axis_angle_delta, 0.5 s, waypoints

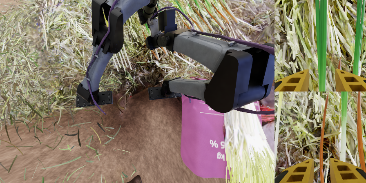R 304 -144 187, 61 21 -77, 33 -94 0, 17. L 457 -139 190, 46 -7 -88, 22 -96 19, 31. Camera -83 -2 655, 19 -7 -98, -10 -99 5

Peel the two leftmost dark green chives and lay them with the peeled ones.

right position: -0.4 -0.2 -2.4; rotation: -0.15 0.99 -0.06 4.8; gripper: 1.7
left position: 0.2 -0.6 -2.8; rotation: 0.42 0.90 -0.10 1.6; gripper: 3.0
